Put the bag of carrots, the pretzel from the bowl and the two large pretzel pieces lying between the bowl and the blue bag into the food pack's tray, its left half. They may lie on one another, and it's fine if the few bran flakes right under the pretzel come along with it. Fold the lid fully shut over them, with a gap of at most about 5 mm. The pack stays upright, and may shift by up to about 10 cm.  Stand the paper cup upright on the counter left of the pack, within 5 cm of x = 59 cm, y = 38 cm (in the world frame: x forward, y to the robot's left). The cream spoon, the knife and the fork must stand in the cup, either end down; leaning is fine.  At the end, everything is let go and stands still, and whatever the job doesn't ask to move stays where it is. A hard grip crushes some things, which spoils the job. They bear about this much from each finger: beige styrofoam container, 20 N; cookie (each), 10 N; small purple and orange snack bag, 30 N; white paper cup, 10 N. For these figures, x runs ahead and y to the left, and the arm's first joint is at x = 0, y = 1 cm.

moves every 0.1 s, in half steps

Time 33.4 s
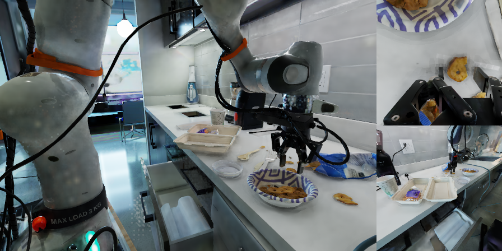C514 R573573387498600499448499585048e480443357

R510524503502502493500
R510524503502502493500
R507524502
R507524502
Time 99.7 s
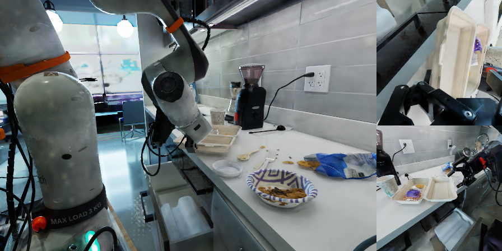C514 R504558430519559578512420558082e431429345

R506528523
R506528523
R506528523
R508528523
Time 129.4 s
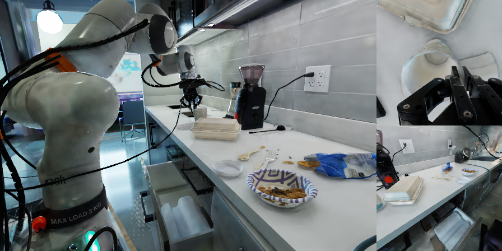C514 R503552525513599504402513487007e462468409

R462500443496448495500
R465500440496448495500
R468500437496448495500
R472500436496448495500
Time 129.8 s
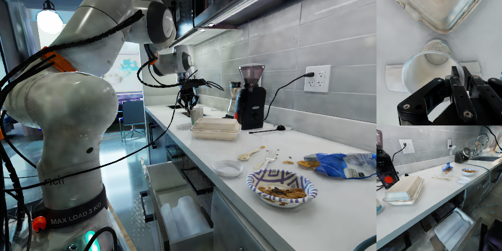C514 R498552522511599507408513462007e462461404

R475500432498448494500
R474500431498448494500
R475500426498446494500
R473500420497446492500
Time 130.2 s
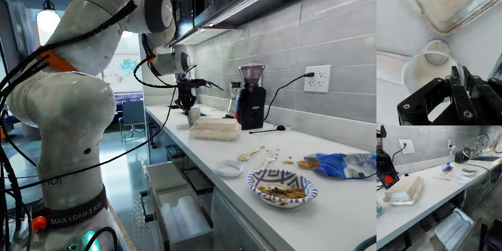C514 R495552517509599510421513440007e462455398

R470500417497450492500
R469500415497454492500
R475500426498468494500
R478500429496476495500
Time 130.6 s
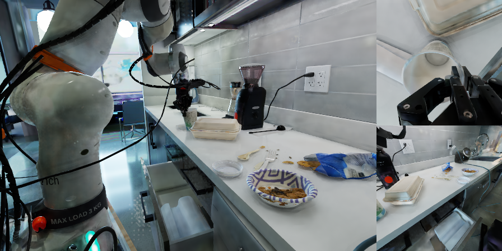C514 R492552511508599512436514425007e462450392

R480500435497482497500
R481500443499486496500
R482500447499488498500
R481500450499492498500
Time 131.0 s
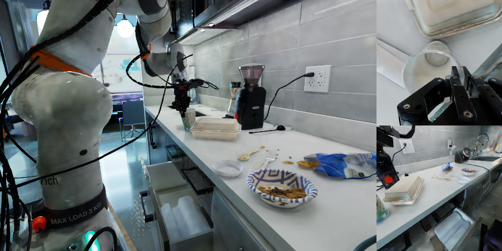C514 R490552506508599512441515420007e461447389

R481500450499494498500
R483500457
R483500457
R483500457
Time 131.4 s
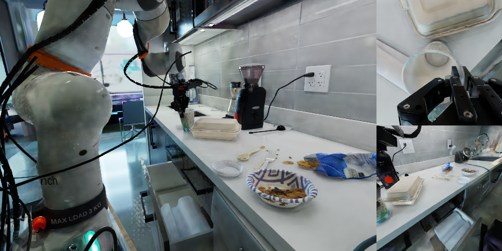C514 R489552504508599513443515419007e460445387

R484500459
R487500462
R488500466
R492500469
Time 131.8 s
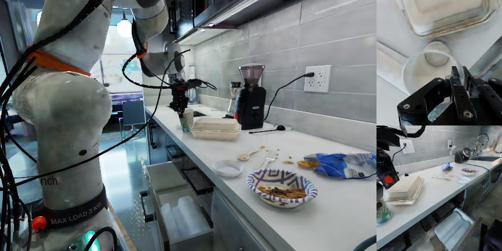C514 R488552502508599513443515419007e459444386

R493500473
R493500473
R494500475
R494500475
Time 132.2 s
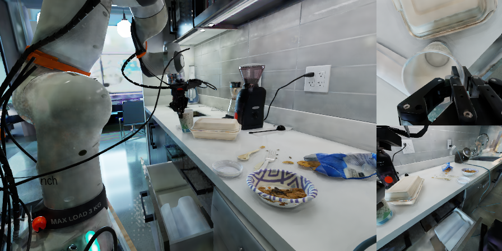C514 R487552501508599513443515419007e458444385

R495500480
R496500489
hold
hold
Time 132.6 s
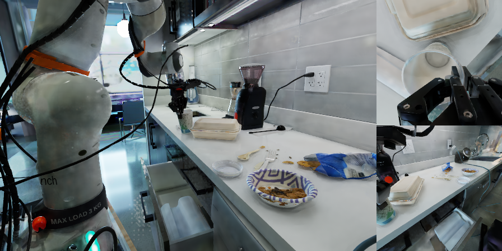C514 R487552498509599512443515419007e457442383

R502500506
R502500506
R502500506
R502500506
R502500506
R502500506
R502500506
R500500506
R500500506
R500500506
R500500506
R500500506
R500500506
R502500506
R501500504
hold
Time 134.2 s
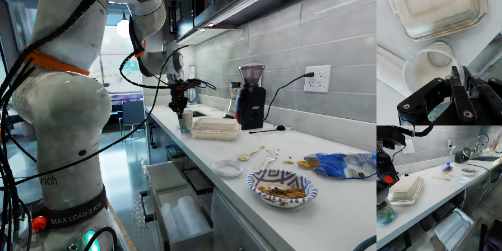C514 R487552499508599513443515419007e458442383

hold
hold
hold
hold
R499500498498498501520
